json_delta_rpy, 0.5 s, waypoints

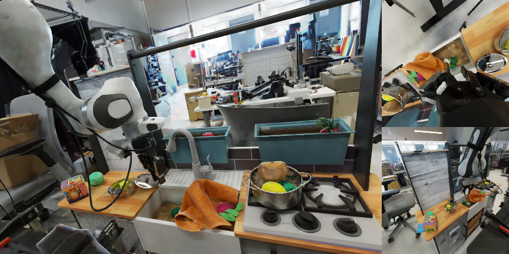R 619 -30 197, 0 -12 -99, 45 89 -10, 41. Camera 188 -407 537, 85 42 -31, 38 -90 -20

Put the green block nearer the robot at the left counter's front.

{"arm": {"position": {"x": 22.0, "y": 3.0, "z": -67.7}, "rotation": {"roll": -0.9, "pitch": -1.8, "yaw": 1.3}, "grip": 0.47}}
